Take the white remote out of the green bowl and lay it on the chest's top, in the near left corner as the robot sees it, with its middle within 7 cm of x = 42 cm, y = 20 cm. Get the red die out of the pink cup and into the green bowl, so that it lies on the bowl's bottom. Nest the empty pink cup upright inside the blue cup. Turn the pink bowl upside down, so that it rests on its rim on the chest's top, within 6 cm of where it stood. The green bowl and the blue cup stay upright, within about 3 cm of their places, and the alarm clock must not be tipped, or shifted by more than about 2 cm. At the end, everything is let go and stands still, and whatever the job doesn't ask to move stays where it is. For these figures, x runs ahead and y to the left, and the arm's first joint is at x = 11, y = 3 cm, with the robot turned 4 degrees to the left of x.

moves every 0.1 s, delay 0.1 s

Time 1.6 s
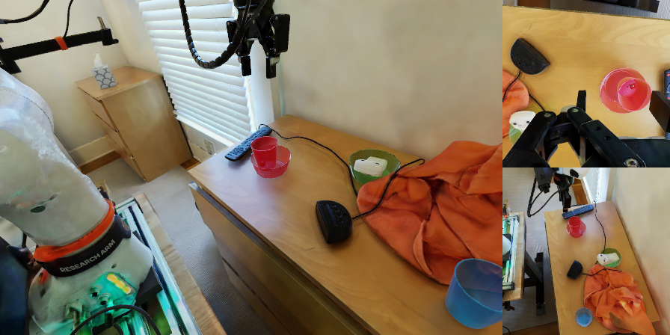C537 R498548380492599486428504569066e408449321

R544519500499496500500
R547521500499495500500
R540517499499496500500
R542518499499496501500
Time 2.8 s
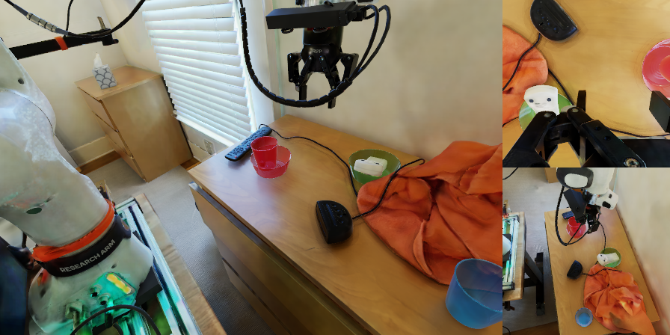C537 R527567380490599486423501563066e436453336

R545522499500496500500
R548524499500495500500
R541519499500496500500
R541522500500497500500
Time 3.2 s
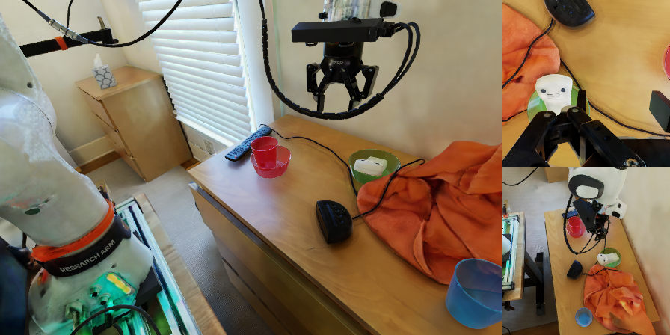C537 R536574379489598486421500561066e445458340

R541525501500497500500
R543527502500497500500
R537524501
R534523501
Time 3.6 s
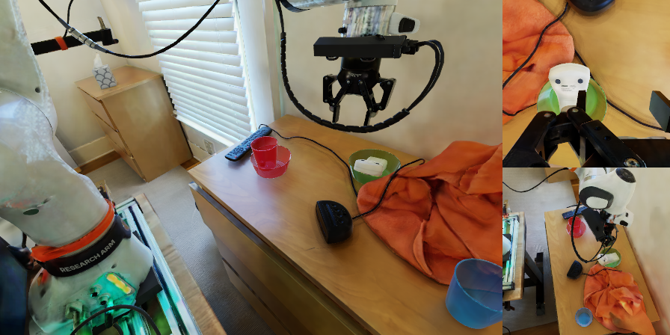C537 R545582379489598485420500560066e453463343

R530520501
R527517502
R525514502
R522511501
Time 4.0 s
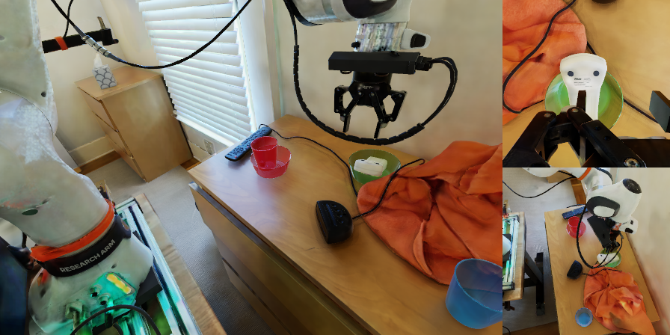C537 R551588379489598485420500560066e459468346

R520509501
R518507500
R517506500
R516506500
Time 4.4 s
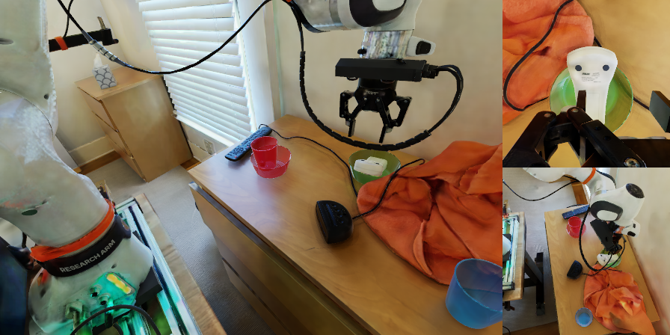C537 R553591379489598485420500559066e462470347

R516506501
R514505501
R512503501
R511501500
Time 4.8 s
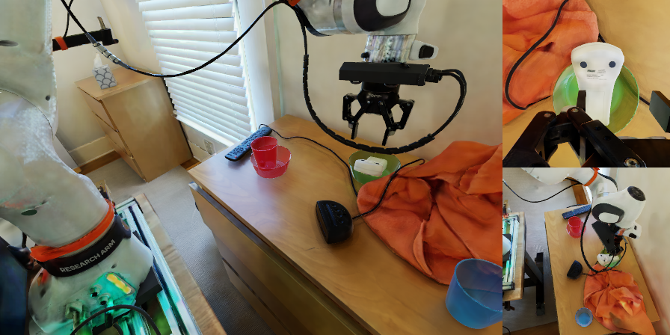C537 R555593379489598485420500559066e464472347

R510499500
R509498500
R508499500
R505500500
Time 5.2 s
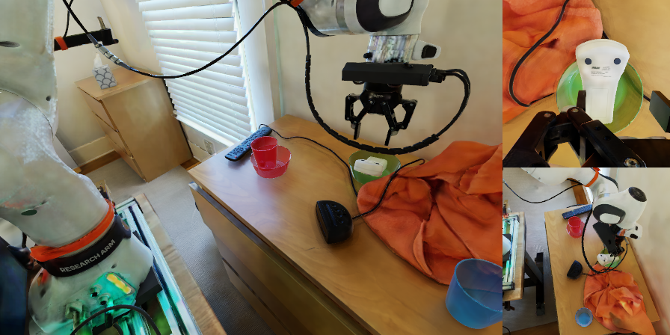C537 R557592379490598485419501559066e464473347

R502501501
hold
hold
hold
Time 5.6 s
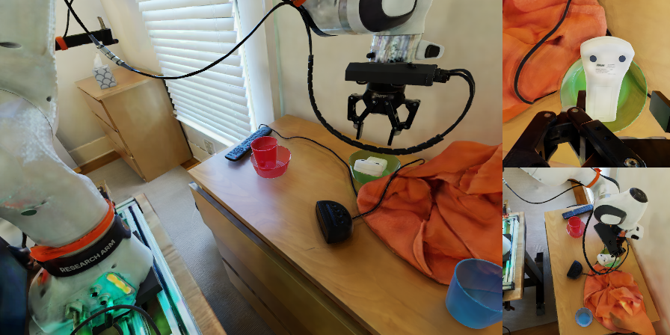C537 R558593379490598485419500559066e465473347

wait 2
R504513501500499501500
R508525501
R511533501
R509528500
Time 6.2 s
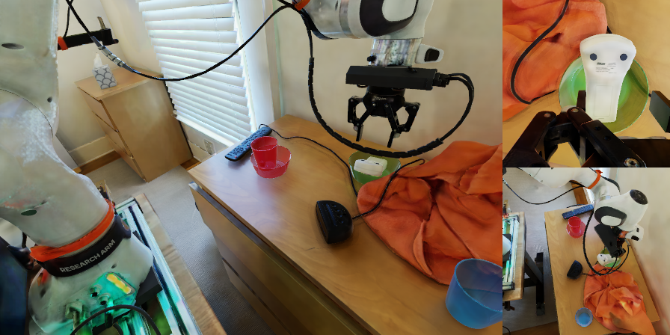C537 R559597379489598486419500558066e467475348

R507526500
R505521500
R503518501
R502515500
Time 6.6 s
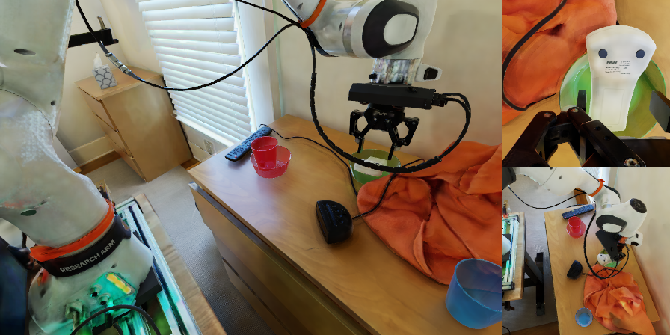C537 R560605379489598485418500558066e470480350

R502513500
R501511500
R501510500
R501510500
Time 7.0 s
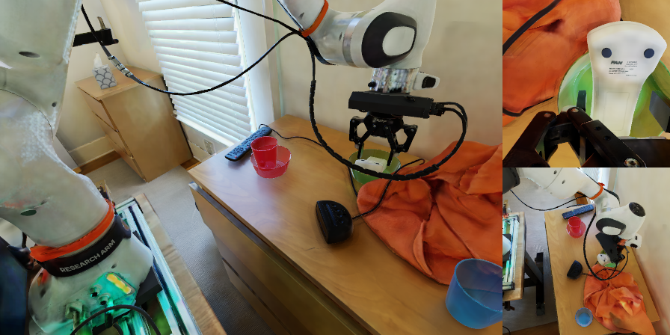C537 R560609379489598485418500558066e471482350

R501510501
R501508501
R501505501
R501502501
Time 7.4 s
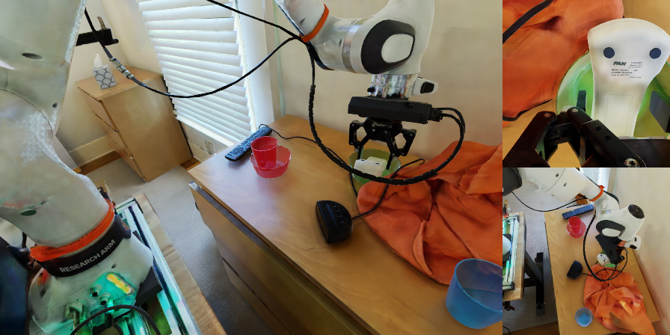C537 R560611379489598485418500558066e472483350

hold
hold
hold
hold
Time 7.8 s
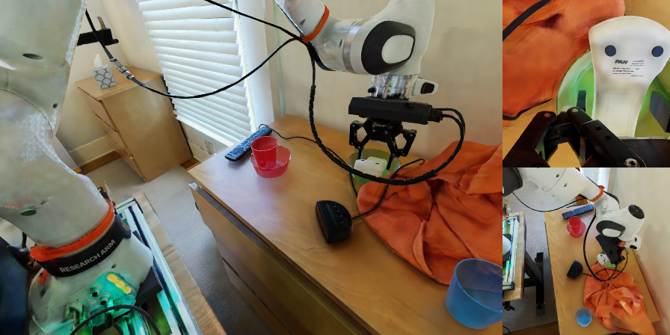C537 R561611379489598485418500558066e472483351

R499501500500500500460
R499501500500500500460
R499501500500500500460
R499500500501500500460
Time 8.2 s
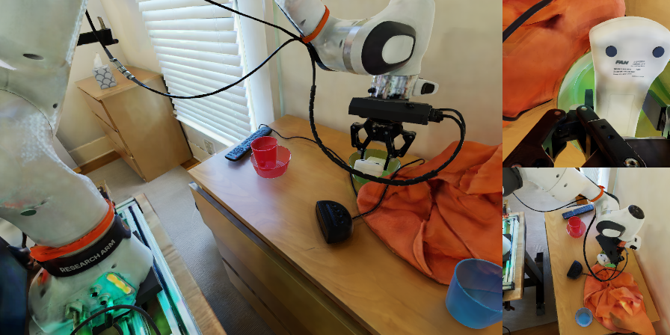C537 R560611379489598485418500558047e473483350

R499500500501500500460
R499500500500500500460
R499500500500500500460
hold
